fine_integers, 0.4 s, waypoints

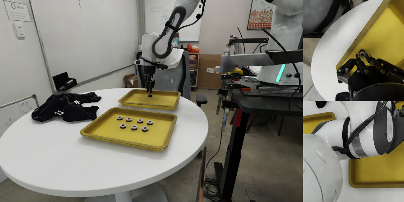R 636 -73 39, 0 0 -100, -57 82 -1, 25. Camera 403 872 342, 21 -91 -36, -97 -22 -1
63609,-7271,3853,-9341,29964,-86,2532

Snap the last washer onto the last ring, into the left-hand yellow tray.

63430,-7164,3317,-9355,29984,-2,0
